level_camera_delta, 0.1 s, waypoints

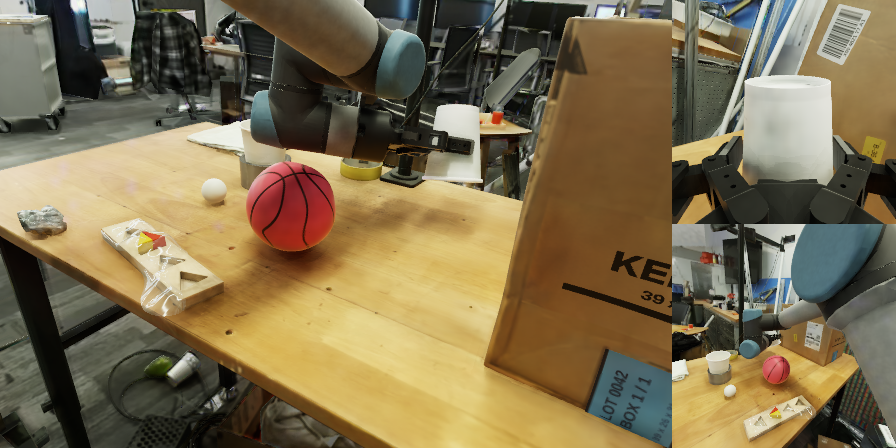R 192 192 659, 99 10 0, 3 -36 -93, 77. Camera 312, 3 44 90, 100 -6 0

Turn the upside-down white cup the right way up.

R419462504448483499500
